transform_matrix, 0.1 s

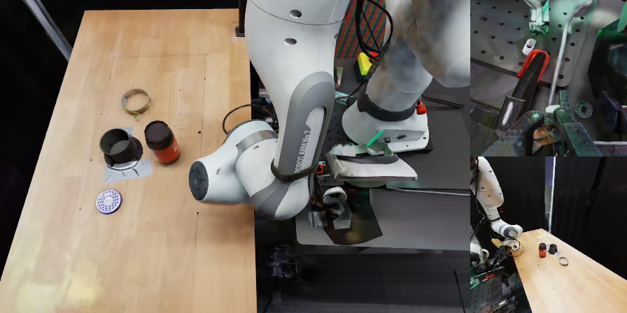R 174 194 24, -69 -26 -68, -36 93 1, 36. Camera 323 466 747, 4 -44 -90, -100 -7 -1
matrix: -0.628 -0.361 -0.690 0.174 -0.252 0.932 -0.259 0.194 0.737 0.011 -0.676 0.024; gripper: 0.036

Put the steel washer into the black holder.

matrix: -0.628 -0.341 -0.700 0.167 -0.232 0.940 -0.251 0.196 0.743 0.005 -0.669 0.013
